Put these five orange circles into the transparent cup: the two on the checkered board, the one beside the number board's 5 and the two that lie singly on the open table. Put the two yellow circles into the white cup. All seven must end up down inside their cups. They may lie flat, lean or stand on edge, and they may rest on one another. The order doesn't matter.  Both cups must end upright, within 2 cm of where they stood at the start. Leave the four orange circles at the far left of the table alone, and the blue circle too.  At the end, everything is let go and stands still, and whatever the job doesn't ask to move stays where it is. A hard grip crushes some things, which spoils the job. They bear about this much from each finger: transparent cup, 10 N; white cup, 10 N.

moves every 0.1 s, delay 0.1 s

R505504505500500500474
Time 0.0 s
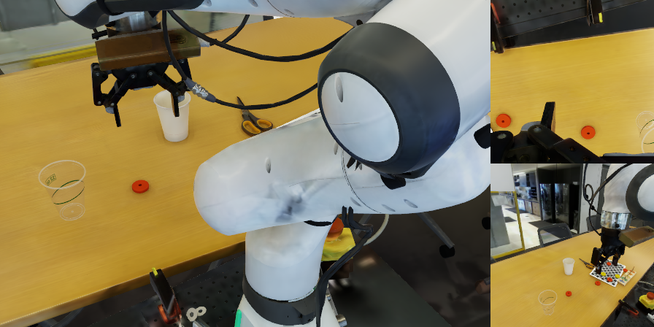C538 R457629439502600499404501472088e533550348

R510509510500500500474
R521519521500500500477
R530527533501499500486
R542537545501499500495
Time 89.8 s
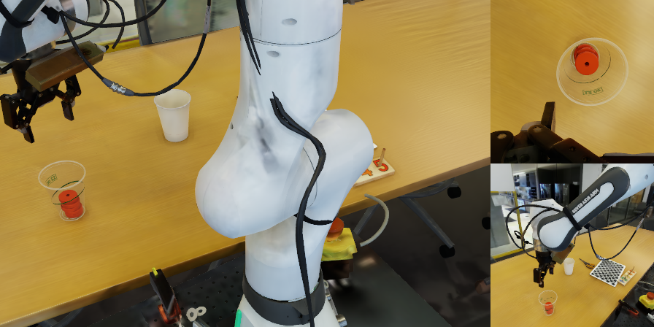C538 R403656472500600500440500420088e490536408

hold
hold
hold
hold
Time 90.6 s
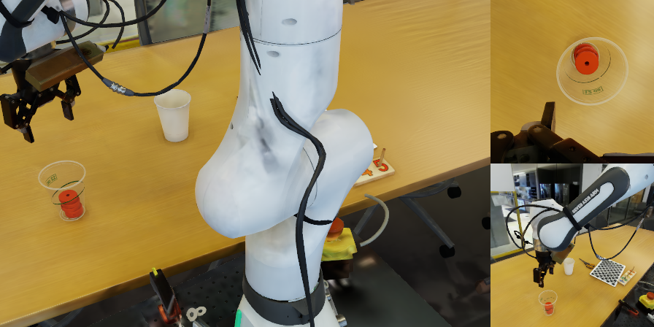C538 R403656472500600500440500420088e490536408

hold
hold
hold
hold
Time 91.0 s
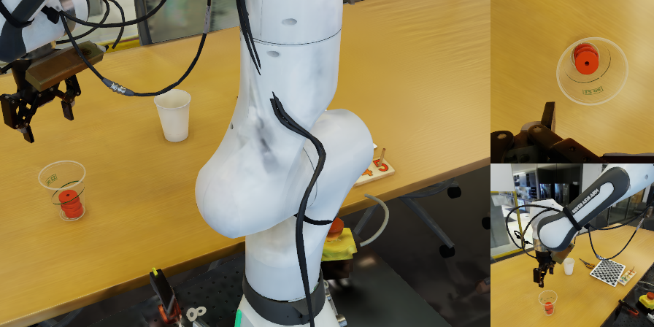C538 R403656472500600500440500420088e490536408

done
